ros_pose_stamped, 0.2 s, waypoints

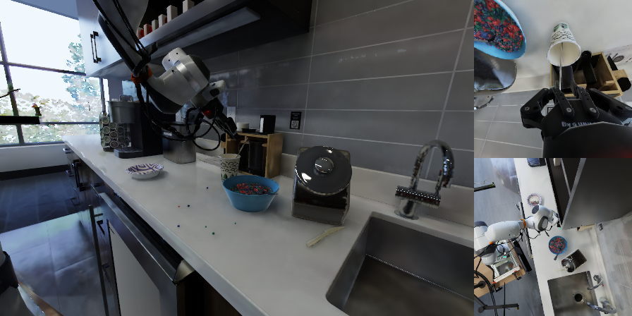R 654 -81 345, 56 -37 -74, 54 84 0, 35. Camera -8 -443 433, 86 45 -23, 47 -88 3
pose: {position: {x: 0.6537, y: -0.0810, z: 0.3445}, orientation: {x: 0.265, y: 0.894, z: -0.103, w: 0.345}}
gripper: {position: 0.0349}

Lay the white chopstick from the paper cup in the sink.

pose: {position: {x: 0.6589, y: -0.0850, z: 0.3397}, orientation: {x: 0.272, y: 0.892, z: -0.107, w: 0.344}}
gripper: {position: 0.0348}
